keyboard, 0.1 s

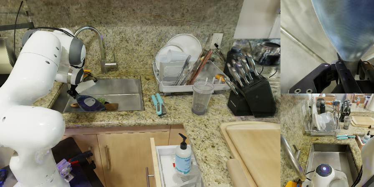R -461 728 1083, -26 94 20, -61 0 -79, 23. Camera 612, 0 54 84, 100 0 0

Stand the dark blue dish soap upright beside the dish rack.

> d6 r15 s8 i1 j1 x22
